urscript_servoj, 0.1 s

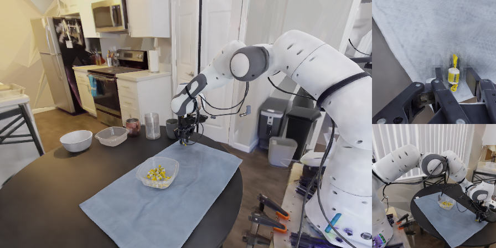R joints -16 59 -2 -76 3 138 6, 702 -223 24, 3 -1 -100, 42 91 1, 37. Camera 128 581 568, 52 -75 -40, -82 -57 0
servoj([-0.2754, 1.0367, -0.0391, -1.3336, 0.0591, 2.4002, 0.1107])
rq_move(149)

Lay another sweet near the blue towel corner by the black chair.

servoj([-0.2742, 1.0293, -0.0392, -1.3444, 0.0596, 2.4067, 0.1106])
rq_move(148)
